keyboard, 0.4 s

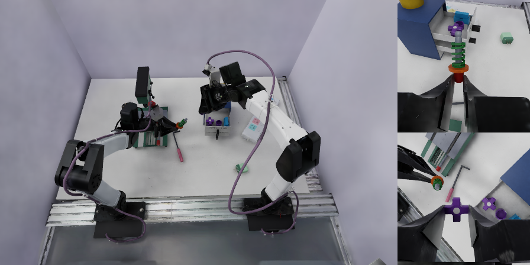R 27 699 526, -67 66 35, 68 36 64, 37. L -97 789 493, 97 14 22, 22 0 -98, 16. Camera 954, 1 86 51, 100 -1 0

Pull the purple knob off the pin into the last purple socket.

R> d21 f16 w5 i5 q15 l5 x37 L> x16
